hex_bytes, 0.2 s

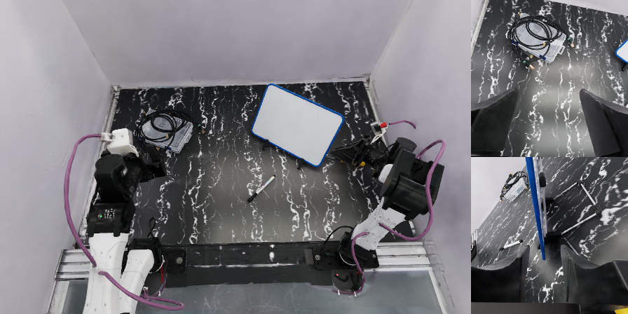R 343 869 527, -78 8 63, 54 59 60, 43. L -272 719 410, 0 37 93, 98 -17 6, 88. Camera 968, -2 87 50, 100 2 0

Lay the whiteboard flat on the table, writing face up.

7EA7F48BD8897947FBA22800800800800800800000
